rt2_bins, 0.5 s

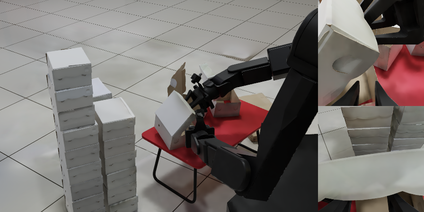R 518 27 125, 38 81 -44, 91 -42 -1, 41. L 462 50 78, 77 -61 -18, -62 -79 1, 18. Camera -272 1057 871, 58 -65 -49, -75 -66 -1

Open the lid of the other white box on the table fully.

0 128 127 128 128 128 129 148 134 125 127 128 128 128 211
